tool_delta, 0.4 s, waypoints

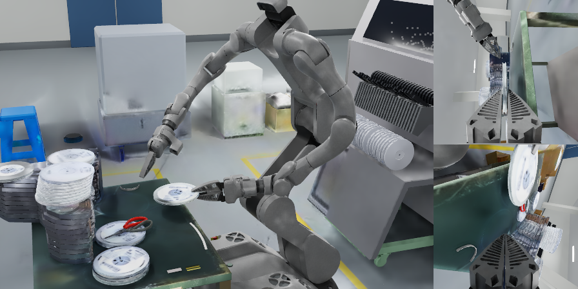R -304 844 1956, -37 57 -73, 4 -78 -62, 0. L -84 868 1830, -99 9 -6, 9 100 1, 13. Base. Camera 939, 0 34 94, 100 0 0

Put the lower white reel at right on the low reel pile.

L499495500501500500487 B500500500
